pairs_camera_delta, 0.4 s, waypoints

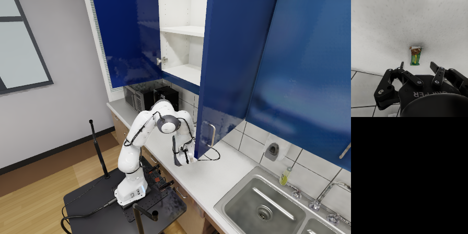R 121 304 1394, 13 46 88, -97 -13 21, 87. Camera 1275, 0 -84 -54

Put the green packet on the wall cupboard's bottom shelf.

position x=+6 y=+33 z=+58 rotation rx=+0.4 ry=-0.9 rz=-0.4 grip=+1
